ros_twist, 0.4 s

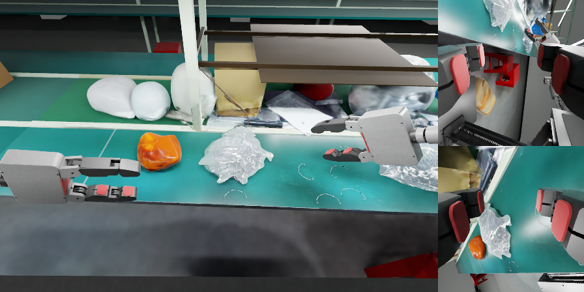R 736 -416 143, 59 44 -68, -47 -49 -73, 106. L 494 262 207, 19 -92 -33, 1 -33 94, 106. Base. Head 0 46. Camera 137 1 741, 69 0 -72, 1 -100 0

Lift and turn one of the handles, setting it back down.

right_twist: {linear: {x: -0.098, y: 0.120, z: -0.098}, angular: {x: 0.04, y: 0.06, z: 0.43}}
right_gripper: {position: 0.106}
left_twist: {linear: {x: 0.000, y: 0.000, z: 0.000}, angular: {x: 0.00, y: 0.00, z: 0.00}}
left_gripper: {position: 0.106}
cmd_vel: {linear: {x: 0.000, y: 0.000}, angular: {z: 0.002}}
head: {pan: 0.00, tilt: 0.00}
